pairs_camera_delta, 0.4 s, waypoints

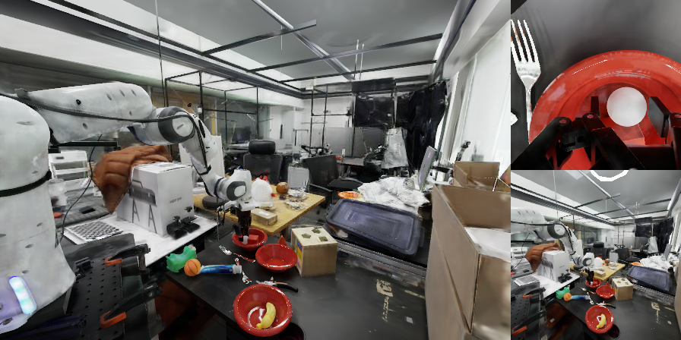R -59 336 1027, -1 98 20, 42 -18 89, 51. Camera 574, 0 -98 -20

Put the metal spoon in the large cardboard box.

position x=-11 y=-48 z=-19 rotation rx=-1.0 ry=+0.8 rz=-1.9 grip=+1
